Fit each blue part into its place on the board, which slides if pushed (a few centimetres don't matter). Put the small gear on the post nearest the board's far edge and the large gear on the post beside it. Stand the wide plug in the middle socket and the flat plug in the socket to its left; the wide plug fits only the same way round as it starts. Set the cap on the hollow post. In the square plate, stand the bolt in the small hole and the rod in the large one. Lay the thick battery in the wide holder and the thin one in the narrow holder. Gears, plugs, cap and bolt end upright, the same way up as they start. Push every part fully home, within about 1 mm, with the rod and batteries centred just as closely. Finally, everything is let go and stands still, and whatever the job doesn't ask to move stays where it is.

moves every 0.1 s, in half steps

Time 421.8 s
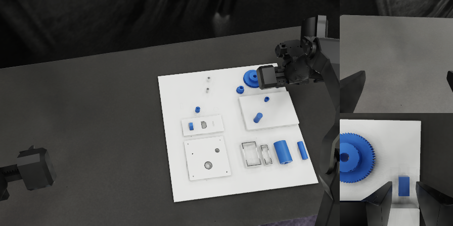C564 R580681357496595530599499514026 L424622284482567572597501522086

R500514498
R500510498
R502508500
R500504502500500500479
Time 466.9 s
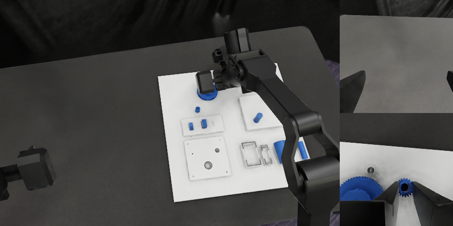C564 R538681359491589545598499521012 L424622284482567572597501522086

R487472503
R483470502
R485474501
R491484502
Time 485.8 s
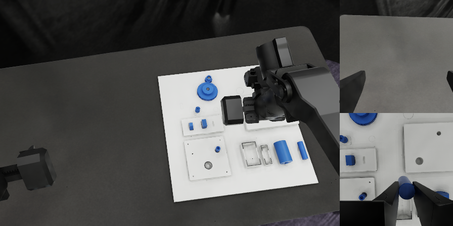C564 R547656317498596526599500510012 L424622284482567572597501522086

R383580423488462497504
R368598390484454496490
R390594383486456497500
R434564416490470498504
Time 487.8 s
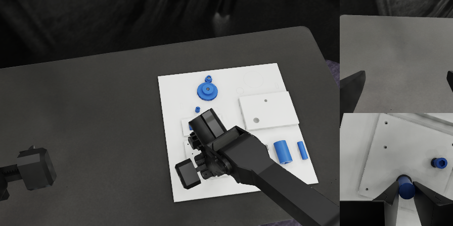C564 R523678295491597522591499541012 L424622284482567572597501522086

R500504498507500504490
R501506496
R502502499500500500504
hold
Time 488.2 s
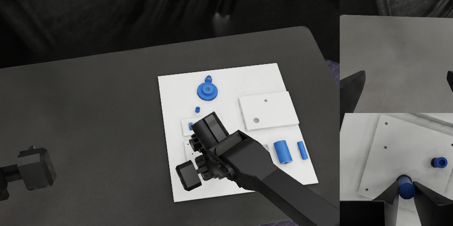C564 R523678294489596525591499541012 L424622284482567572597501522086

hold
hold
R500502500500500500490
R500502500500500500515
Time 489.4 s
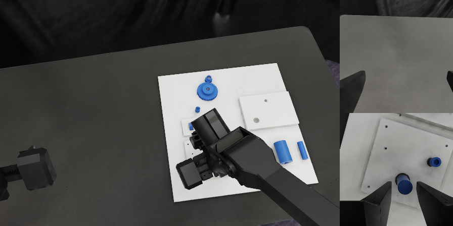C564 R523674294490597524591499541027 L424622284482567572597501522086

R500476500
R500488502
R500496502
hold
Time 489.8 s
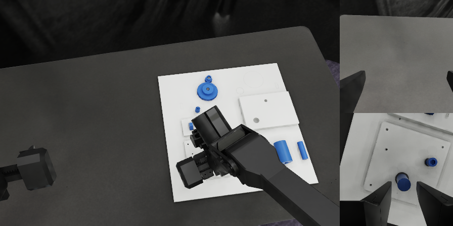C564 R523672294490596524591499541027 L424622284482567572597501522086

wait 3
R507500506
R528502519500504500500
R560504535499510498500
R590506544499514498500
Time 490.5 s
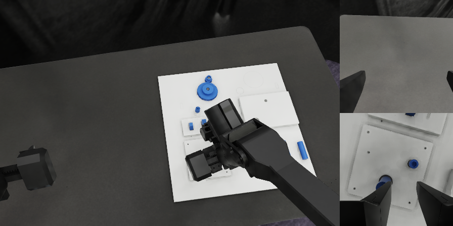C564 R531672299492597524593499537027 L424622284482567572597501522086

R616510548499516498500
R637512545496518499500
R650512536498518500500
R653510522498518500500
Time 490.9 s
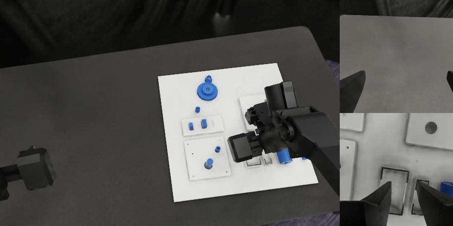C564 R555674306494597524596499526027 L424622284482567572597501522086

R649510507498518500500
R634508497500516500500
R615506490502514500500
R587506488500510500500
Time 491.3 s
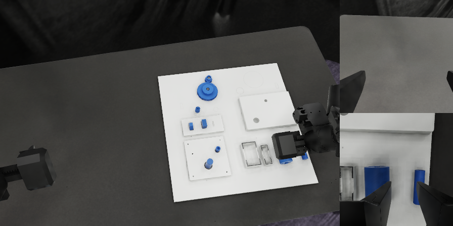C564 R584676306497597524599499514027 L424622284482567572597501522086

R552504490500506500500
R519502496
hold
hold
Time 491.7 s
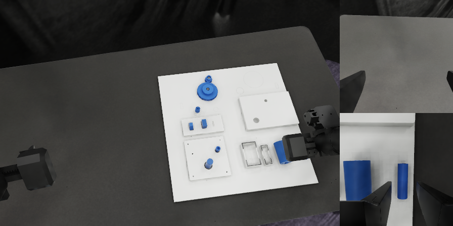C564 R588677305498597524599499513027 L424622284482567572597501522086

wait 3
R500510498
R501524496500502502500
R500526498
R500524500
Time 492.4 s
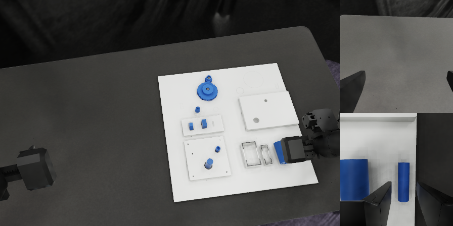C564 R588680304497597524599500512027 L424622284482567572597501522086

R500522502
R500518500
R500514500
R502506500500502500479
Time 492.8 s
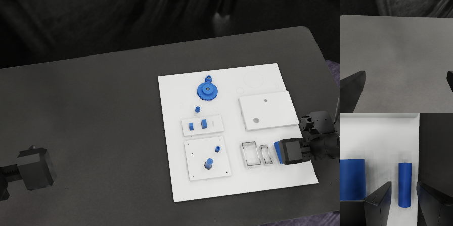C564 R588684304497597524599500512021 L424622284482567572597501522086

R500502498500502500479
R502498500500500500492
R500500500
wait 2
R500492500
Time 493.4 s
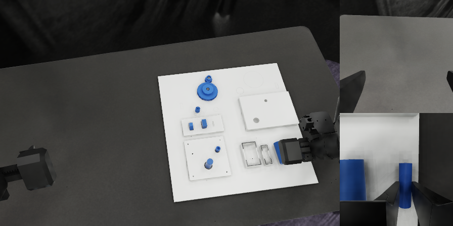C564 R588684304497597524599500511011 L424622284482567572597501522086

R500484500
R494476499
R490474500
R486472499
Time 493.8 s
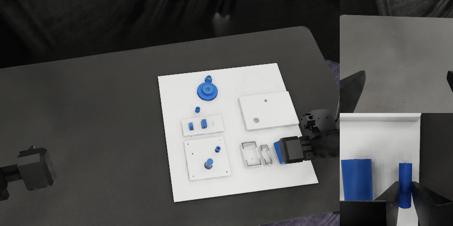C564 R587680304497597524599500512011 L424622284482567572597501522086

R486472499
R486474497
R488478497
R490476498
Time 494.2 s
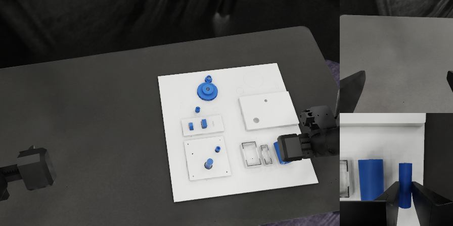C564 R584674304497597524599500512011 L424622284482567572597501522086

R488474499
R488472497
R486472497
R486474497
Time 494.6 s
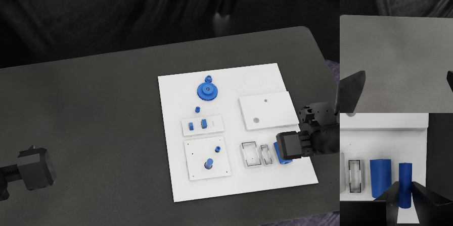C564 R582669303497597524599500512011 L424622284482567572597501522086

R488476499
R494488501
R500496500
hold
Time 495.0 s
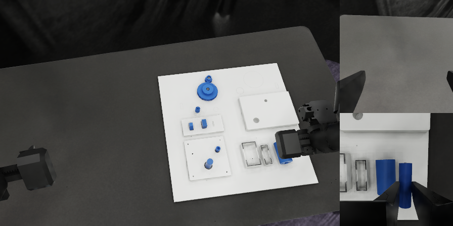C564 R580667303497597524599500512011 L424622284482567572597501522086

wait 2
R477516501
R426552499
R388580488
R403568483
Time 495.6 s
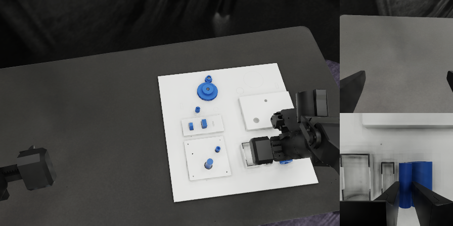C564 R566677302497597524599500512011 L424622284482567572597501522086

R455532489
R492506498
hold
hold
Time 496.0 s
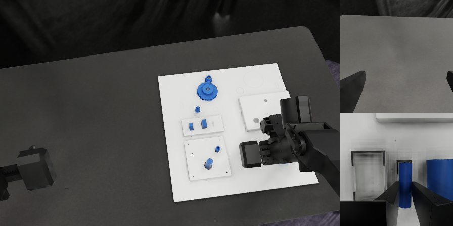C564 R563679301497597524599500511011 L424622284482567572597501522086

hold
R500504498498498500490
R500508500
R500510500
R500508500
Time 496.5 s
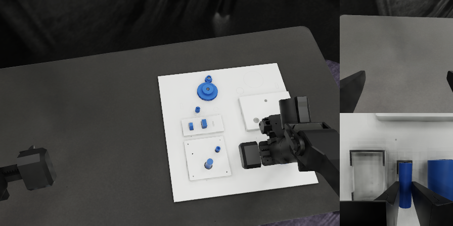C564 R563681301497597523599500513011 L424622284482567572597501522086

R500508498
R500508500
R500508500
R498510500
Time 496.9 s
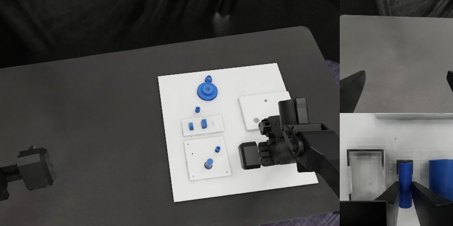C564 R563682301497597523599500513011 L424622284482567572597501522086

R500510500
R500508500
R498504500
hold
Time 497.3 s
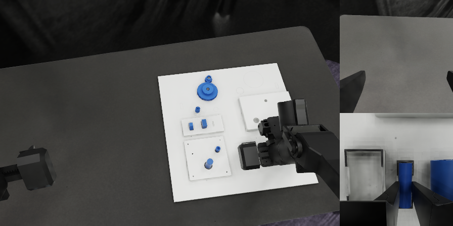C564 R563683301497597523599500513011 L424622284482567572597501522086

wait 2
R500500500500498500515
R500500500500498500515
R500500500500500500514
R500500500
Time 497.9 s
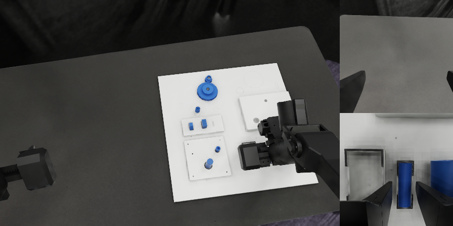C564 R563683301497597523599499513025 L424622284482567572597501522086

R502488500
R500478500
R500472500
R500470500
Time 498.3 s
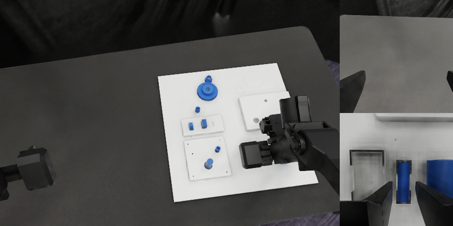C564 R563679301498597523599499513025 L424622284482567572597501522086

R506474501502500500521
R510478500502500500521
R506488499500500500511
R502494500
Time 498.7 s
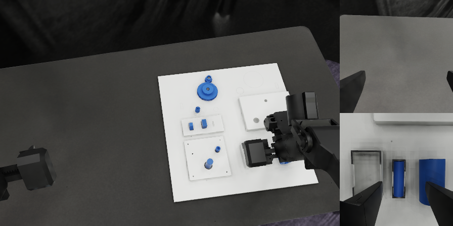C564 R564676301497597523599500513047 L424622284482567572597501522086

hold
hold
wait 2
R519498505
R557498510
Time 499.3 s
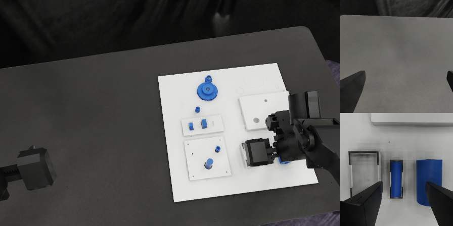C564 R565676301497597523599500513047 L424622284482567572597501522086

R568498510502500500500
R540500505
R508500500
hold
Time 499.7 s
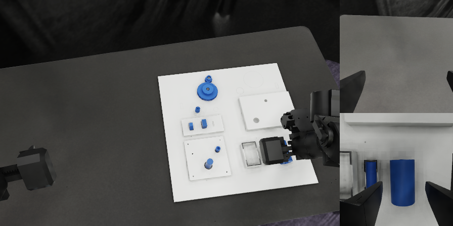C564 R574676303497597524599500513047 L424622284482567572597501522086

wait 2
R499510498499498498500
R499520498500494498500
R500524498
R500524500
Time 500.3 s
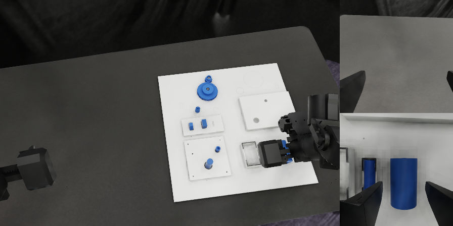C564 R574679302497597524599499515047 L424622284482567572597501522086

R500518502
R498514500
R500510500
R500506500500500500474
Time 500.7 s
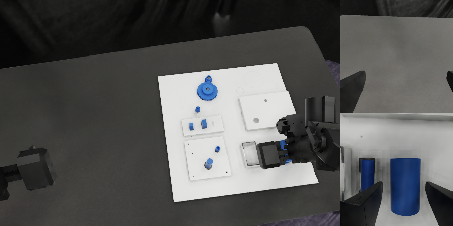C564 R574682302497597524599499515040 L424622284482567572597501522086

R500500500500500500474
R500500500500500500488
R500500502500500500493
R500502500498500500493
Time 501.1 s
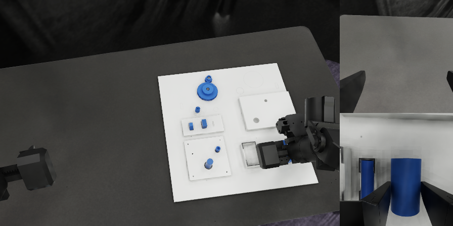C564 R574682302497597524599499515029 L424622284482567572597501522086

R500500500500500500493
R500490500
R500484500
R494478501
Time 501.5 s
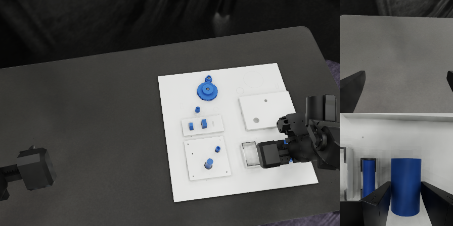C564 R573680302497597524599499515029 L424622284482567572597501522086

R488474499
R484474498
R486476499
R492486500
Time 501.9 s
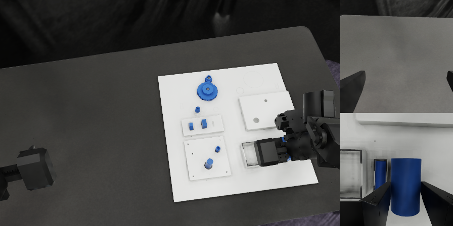C564 R570675302497597524599499516029 L424622284482567572597501522086

R498494500
hold
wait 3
R477500503
R426502501500504502490
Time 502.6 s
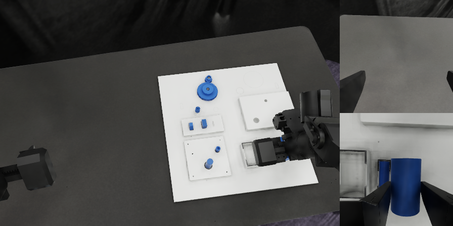C564 R567675302497597524599499516029 L424622284482567572597501522086

R384504495
R399506490500506502490
R452504493500504500504
R492502500
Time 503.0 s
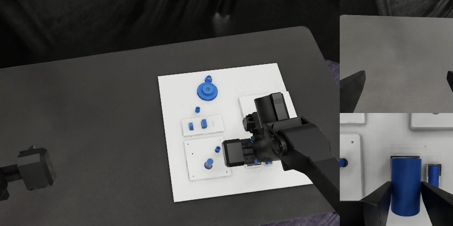C564 R552675301497597524599500512028 L424622284482567572597501522086

hold
hold
hold
R498506500
R500510500
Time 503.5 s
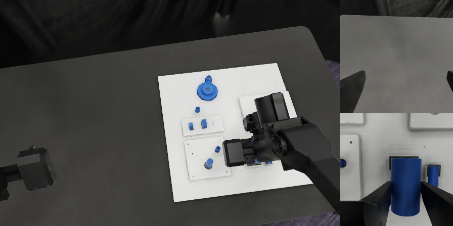C564 R552676301497597524599500512028 L424622284482567572597501522086

R500510500
R500510500
R500510498
R500510500
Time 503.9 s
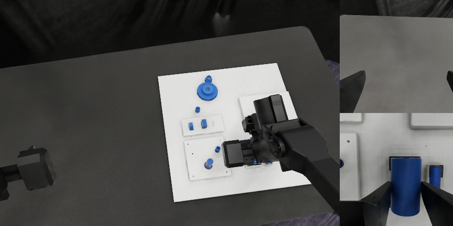C564 R552678301497597524599500512028 L424622284482567572597501522086

R500510500
R500510500
R500510498
R500510500
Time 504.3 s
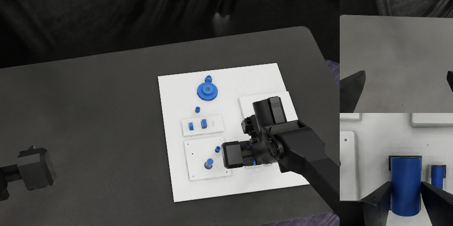C564 R552680301497597524599500512028 L424622284482567572597501522086

R500510500
R500510500
R500510498
R502508500
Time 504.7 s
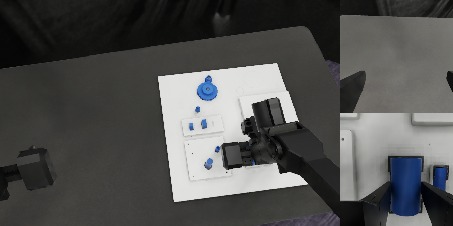C564 R552681301497597524599500512028 L424622284482567572597501522086

R500504500
hold
hold
R500500500500498500515
R502500500500498500515
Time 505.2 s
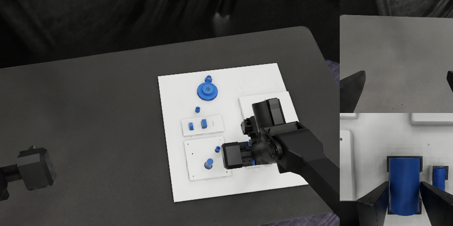C564 R552682302498597524599499513039 L424622284482567572597501522086

R499500498500500502510
hold
R500488500
R502478500
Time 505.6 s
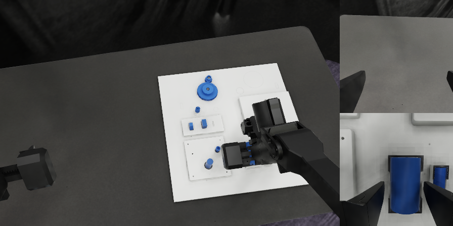C564 R552681301497597524599500513043 L424622284482567572597501522086

R500470502
R500470500
R500470498
R501470496
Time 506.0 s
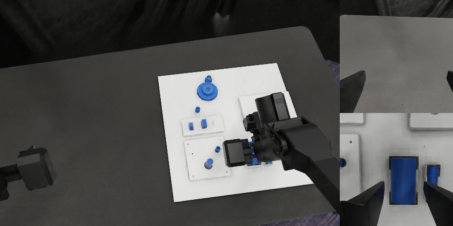C564 R552675301497597524599500513043 L424622284482567572597501522086

R501468494
R501478496
R501480496
R501474494
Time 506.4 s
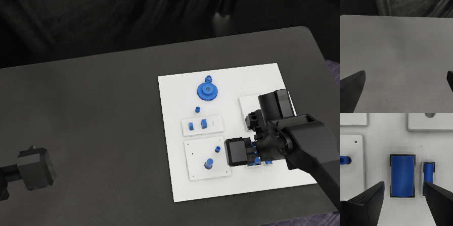C564 R552671301497597524599500513043 L424622284482567572597501522086

R499468494
R499478494
R500490498
hold
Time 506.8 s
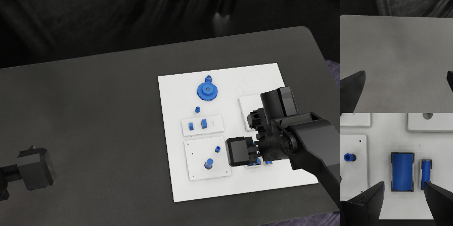C564 R552667300497597524599500513043 L424622284482567572597501522086

hold
hold
hold
hold
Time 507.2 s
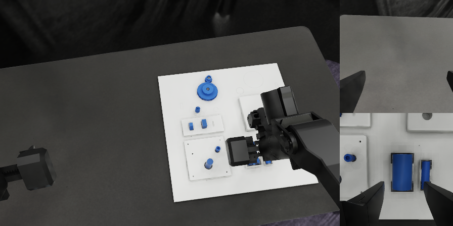C564 R552667300497597524599500513043 L424622284482567572597501522086

hold
hold
hold
hold
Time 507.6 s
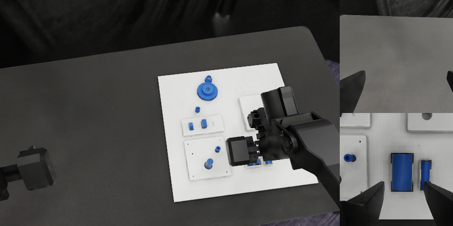C564 R552667300497597524599500513043 L424622284482567572597501522086

hold
hold
hold
hold
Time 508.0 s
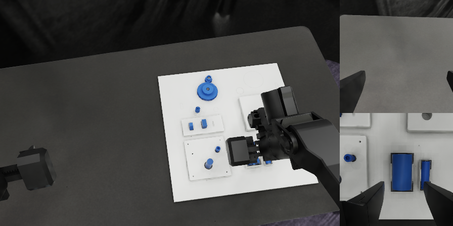C564 R552667300497597524599500513043 L424622284482567572597501522086

done
